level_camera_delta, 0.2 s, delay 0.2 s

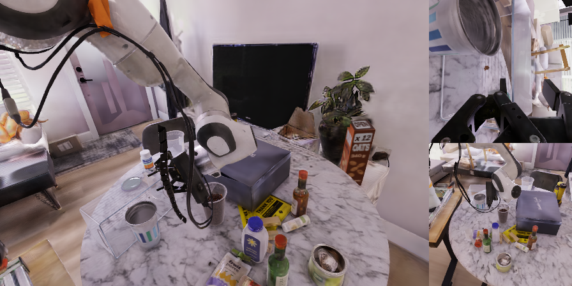R -225 407 539, -90 43 8, -39 -88 27, 50. Camera 579, -4 47 88, 100 9 0

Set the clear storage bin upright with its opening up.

R453524501500502497499
